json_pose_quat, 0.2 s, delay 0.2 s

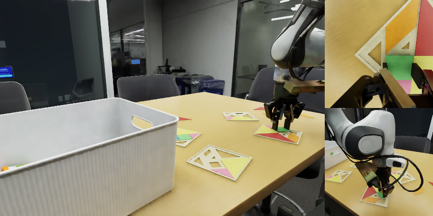R 409 -152 19, 0 0 -100, 40 92 0, 41. Camera 26 535 273, 86 -45 -26, -47 -88 -2
{"arm": {"position": [0.409, -0.152, 0.019], "rotation": [0.001, 0.204, 0.979, 0.000], "gripper": 0.041}}

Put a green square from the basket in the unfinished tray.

{"arm": {"position": [0.410, -0.151, 0.019], "gripper": 0.054}}
